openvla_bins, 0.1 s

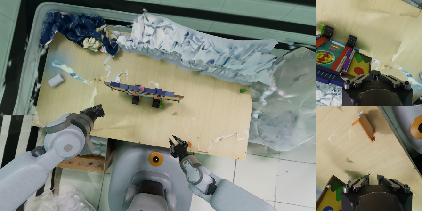R 70 166 837, -29 -38 88, -73 69 6, 19. L -255 -1 710, -2 -33 94, -98 20 5, 0. Camera 987, -1 -6 -100

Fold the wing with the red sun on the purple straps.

128 128 128 128 128 128 50 128 128 128 128 127 129 0
